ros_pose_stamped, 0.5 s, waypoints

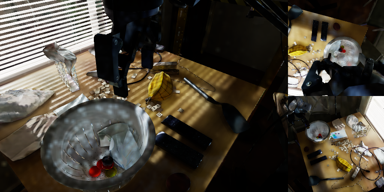R 560 218 334, -1 -1 -100, 21 98 -1, 88. Camera 477 476 529, 19 -74 -65, -97 -26 1
pose: {position: {x: 0.5601, y: 0.2178, z: 0.3342}, orientation: {x: -0.106, y: -0.994, z: 0.005, w: 0.006}}
gripper: {position: 0.0878}

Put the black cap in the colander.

pose: {position: {x: 0.5653, y: 0.2191, z: 0.3340}, orientation: {x: -0.105, y: -0.994, z: 0.003, w: 0.003}}
